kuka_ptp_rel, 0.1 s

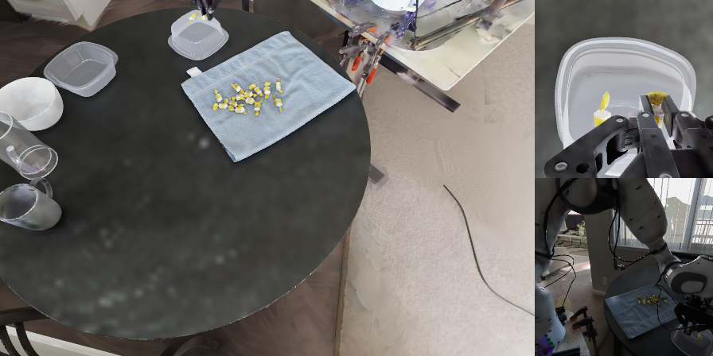R joints -34 34 3 -111 -3 144 -48, 527 -322 81, -1 0 -100, -32 95 0, 16. Camera 973 466 695, -30 -34 -89, -75 66 0

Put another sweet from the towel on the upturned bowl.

PTP_REL {A1 0.05, A2 0.05, A3 -0.05, A4 0.08, A5 0.17, A6 -0.15, A7 -0.15}
GRIP(0.1)
